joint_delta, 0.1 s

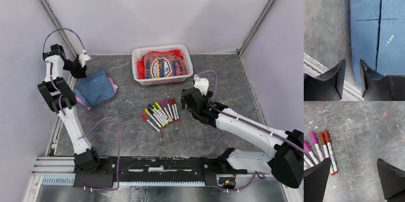R joints 41 71 44 -22 37 34, 285 -172 141, 79 -11 -61, -13 -99 1, 81. L joints 23 145 135 -63 32 78, 530 459 71, 42 -41 -81, -83 -53 -16, 25. Camera -114 18 863, 49 2 -87, 0 -100 -2

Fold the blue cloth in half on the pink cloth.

L501512471528500502501
